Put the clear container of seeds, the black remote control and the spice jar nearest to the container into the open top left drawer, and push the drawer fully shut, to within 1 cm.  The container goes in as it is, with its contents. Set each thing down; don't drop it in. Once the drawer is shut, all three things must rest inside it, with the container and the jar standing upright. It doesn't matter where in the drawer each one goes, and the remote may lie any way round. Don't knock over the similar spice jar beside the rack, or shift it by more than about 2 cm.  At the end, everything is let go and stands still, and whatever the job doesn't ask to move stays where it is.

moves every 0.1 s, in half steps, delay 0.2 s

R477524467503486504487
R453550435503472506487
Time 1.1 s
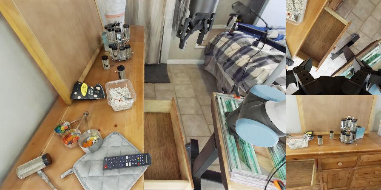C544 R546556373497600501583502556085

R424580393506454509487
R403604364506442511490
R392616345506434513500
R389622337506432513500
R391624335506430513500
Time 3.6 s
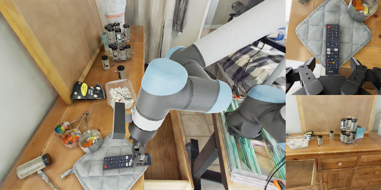C544 R494609301474597497489500599072

hold
R491536497
R481572493500502500500
R472598492
R470614493
R473608494
R477598498
R484570499
R490546500
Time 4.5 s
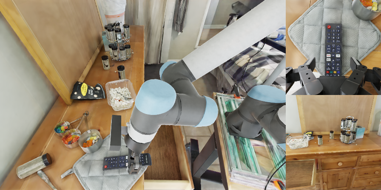C544 R490624300474597497489501599072

R494528501502500500460
R498516502502500500460
R500508502502500500460
R500504502
R502502500500500500460
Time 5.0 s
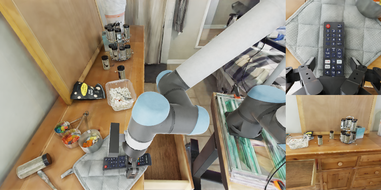C544 R489629300474597497489500599065

R500500500500500500460
R502470500500500500460
R504440499500500500460
R512420500500500500460
R518406499
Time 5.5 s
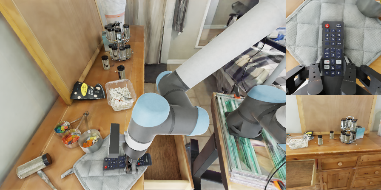C544 R489630300475597497489500599041

R518424499
R516442499
R510462498
R504476499
R502484500
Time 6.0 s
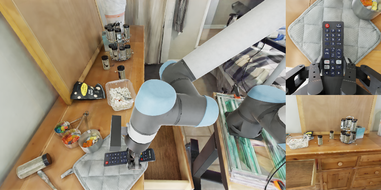C544 R491620300475597498489500599041

R500488500
R498490500
R498492500
R498496500
hold
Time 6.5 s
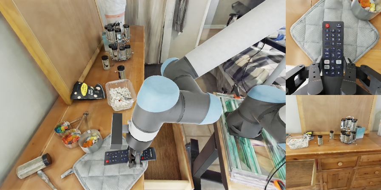C544 R492618300475597498489500599041

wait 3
R543494515500504500490
R586488533500508500490
R642478554500512500490
R683472570500516500490
R705474579500518500490
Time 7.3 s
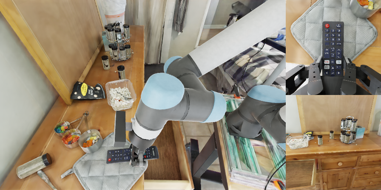C544 R496616301474597498490500600041

R716480583500518500490
R692520575500516500490
R666560565500514500490
R615624546500508498490
R570674531
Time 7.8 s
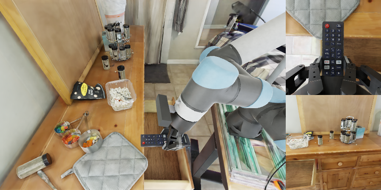C544 R524613312473596500498500600041

R529706518
R503724508
R466724503
R438718502
R429712501
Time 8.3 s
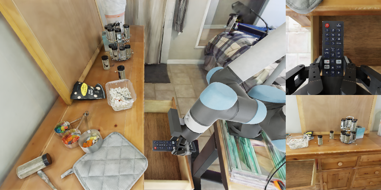C544 R533640316474596500501500600041

R430710503
R456710503
R480710501
R496686503
R506662501
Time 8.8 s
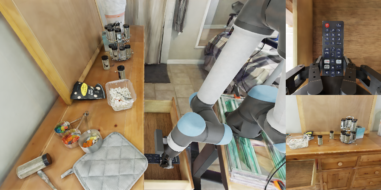C544 R523668317474597500501500600041

R508622501
R508586501
R506556501
R506536501
R504522501
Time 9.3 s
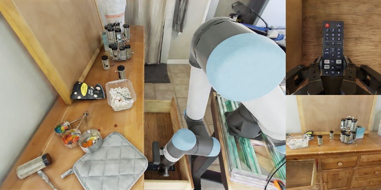C544 R523691317474597500501500600041

R504514501
R504508501500500500521
R504506501500500500521
R504506501500500500521
R504504501500500500521
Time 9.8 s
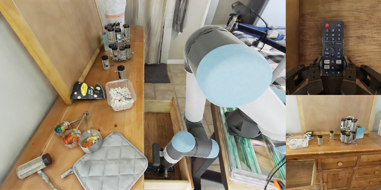C544 R523693317474596500501500600041

R504504501500500500517
hold
hold
hold
hold
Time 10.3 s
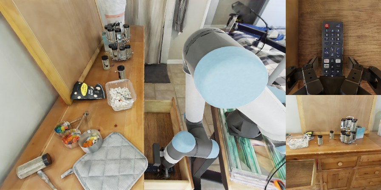C544 R523694317474596500501500600062

hold
R508454499
R514410500
R524350500
R531306501
R528286526
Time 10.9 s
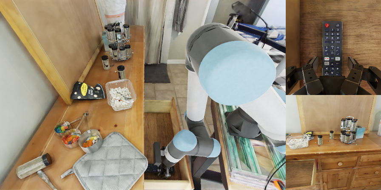C544 R524690317474597500501500600062

R522280551
R516284576500500500510
R509288594500500500510
R506292602500500500510
R505292605500500500510
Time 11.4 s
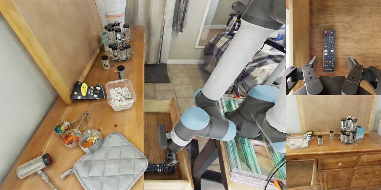C544 R527656323474597500501500600062

R498298614
R491302621
R475314636
R463324648
R447344662
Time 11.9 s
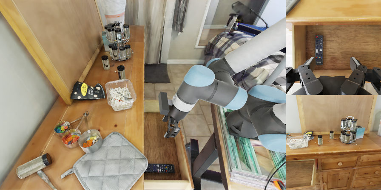C544 R527627340475597500501501600072

R433360675
R418388685
R405410691
R393438695
R386460696
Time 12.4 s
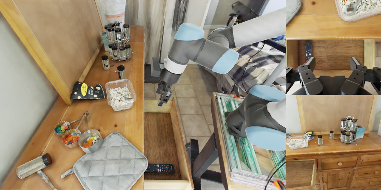C544 R518608362475597500501501600072

R380478697
R375492696
R373498696
R373502696
R373502696
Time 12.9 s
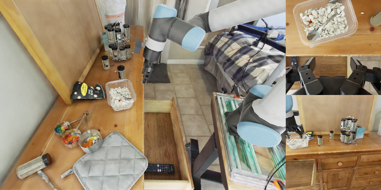C544 R501602391474597500501501600072

R373502696
R386502676
R397500656
R427500613
R451500575
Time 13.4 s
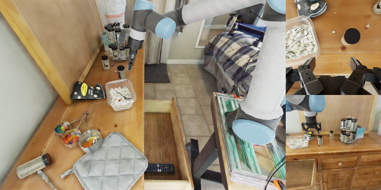C544 R483603420474597500501500600072

R472498543
R485498523
R492498511
R495496505
R496496503
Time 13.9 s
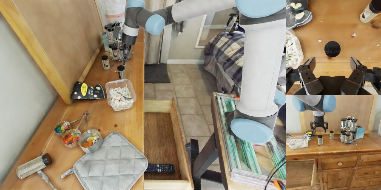C544 R475603431474597500501500600072

R498496502
hold
hold
hold
R489538494
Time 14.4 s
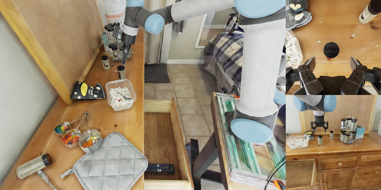C544 R475603432474597500501500600072

R476576490
R468604489
R464622490
R468616491
R472606492
R481578493
R489552494
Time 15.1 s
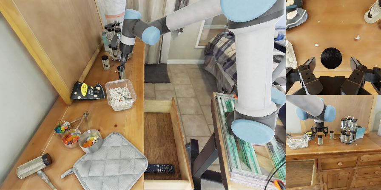C544 R471616431474597500501500600072

R493532495500498500460
R497520494500498500460
R499510494500500500460
R499504496
R502498498500500500460
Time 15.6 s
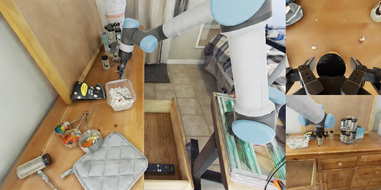C544 R469625431474597500501500600058

R502496500500500500460
R508454499500500500460
R516414499500500500460
R546396499500500500460
R575388502
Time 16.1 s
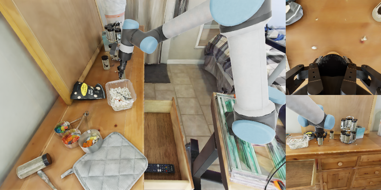C544 R469624430474597500501500600041

R569410503
R558436505
R537458504
R521474505
R513480504
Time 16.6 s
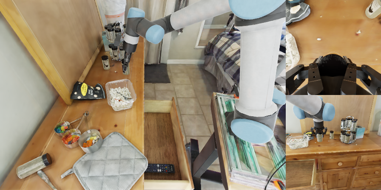C544 R477612430474597500501501600041

R509484505
R505488503
R503490504
R500496502
hold
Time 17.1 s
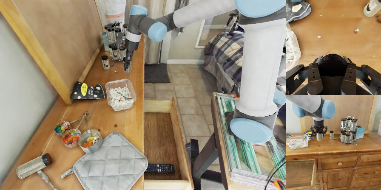C544 R479610430474597500501500600041

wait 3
R534498472
R570496444
R619494406
R657492380
R677494364
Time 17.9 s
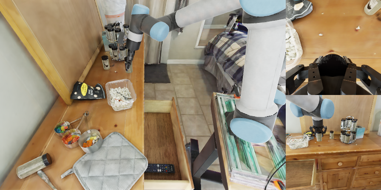C544 R484609427474597500501500600041

R688498359
R688516357
R688532359
R668578370
R649620383
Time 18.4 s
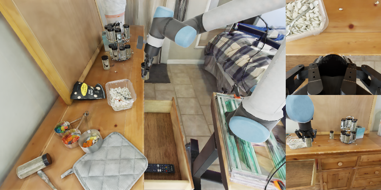C544 R510608407474597500501500600041

R608668414
R571704440
R535722466
R512732484
R503734491
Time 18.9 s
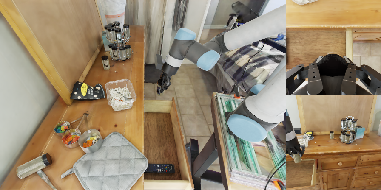C544 R527630393474596500501500600041

R499732492
R501724492
R503716491
R505690491
R507664491
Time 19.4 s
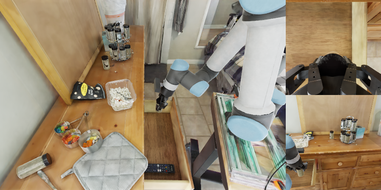C544 R527664393473596500501500600041

R505622493
R505588493
R503558495
R503536495
R501522496
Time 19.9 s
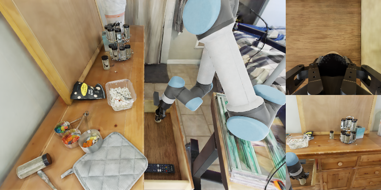C544 R527683393473596500501500600041

R501512496
R502508498500500498523
R502506498500500498523
R502504498500500498523
R501504496500500500523
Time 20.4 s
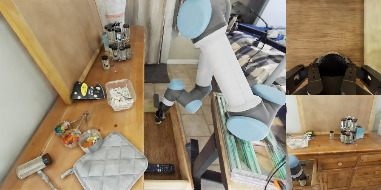C544 R527686392474596500501500600041

R501502496500500500519
R502502498
hold
hold
hold
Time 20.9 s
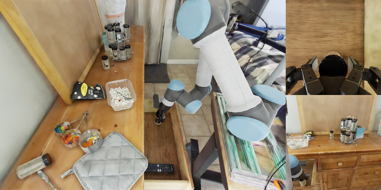C544 R528687392474597500501500600064

R502448500
R504398499
R505334503498498500500
R505286505498494498500
R506262509494488499474
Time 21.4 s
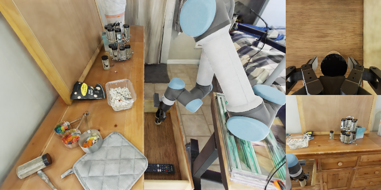C544 R528682392474597500501500600064

R506250511489484498474
R500248514488480498474
R497246517486478498490
R473250521486478500488
R451254526488478500500
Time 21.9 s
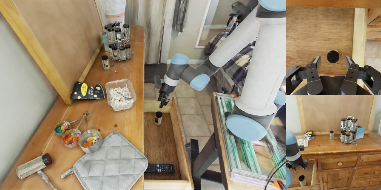C544 R528649393475597495495504600044

R408274531488480500500
R372292539488480500500
R330334541488480500500
R298370544488478498500
R276418546488478498500
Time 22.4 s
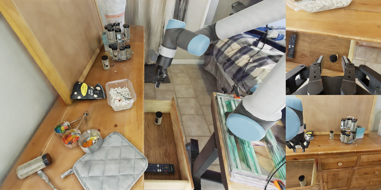C544 R518615398477596485484511598038

R264452546488478498500
R282478541488480498500
R303494535488484500500
R356500525492488499500
R403502515494492499500
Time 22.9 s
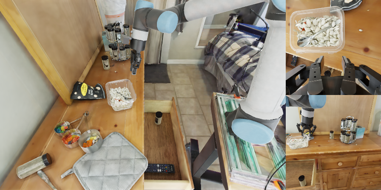C544 R486603405480595477473518595038

R444500507
R470498503
R486498500
R492496499
R496496501
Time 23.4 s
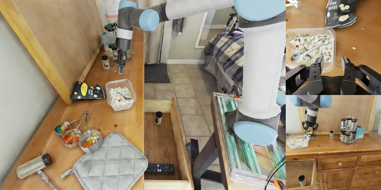C544 R472603408482595473470521593038

R498496500
hold
hold
hold
hold
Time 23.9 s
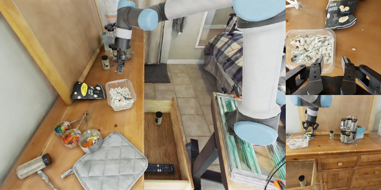C544 R471603408482594472469521593038

R494536491500504500500
R489570482500508500500
R484598474500508500500
R481614469500506500500
R483608470
R485596472
R491570479
R494548485
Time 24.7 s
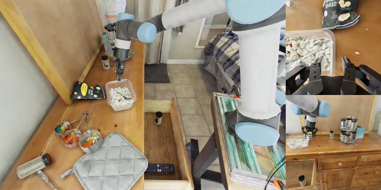C544 R469616404481594473472521594038

R496530490500500500462
R499518494500500500462
R502512498500500500462
R502508498
R502506498500502500476
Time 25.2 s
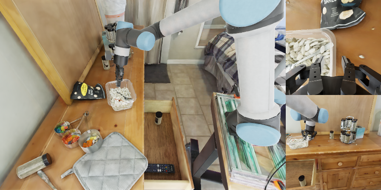C544 R467622402481594473472521594024

R502504498500502500490
R508468499500500500491
R516430497500500498491
R546422499
R575422500
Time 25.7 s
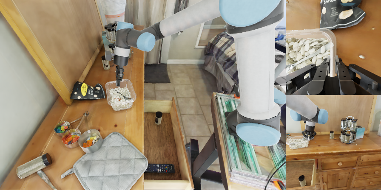C544 R468622402480594473472521594009

R569440503
R557460503
R537474504
R521484505
R511488504
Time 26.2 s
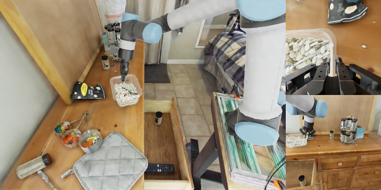C544 R475614401482594473472521594009

R507490505
R505490503
R503490504
R503492504
R500496502
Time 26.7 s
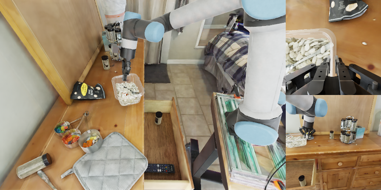C544 R477613402481595473472521594009

hold
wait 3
R535496480498506500491
R575490460498514500491
R623484434496522501491
R658478414496528501491
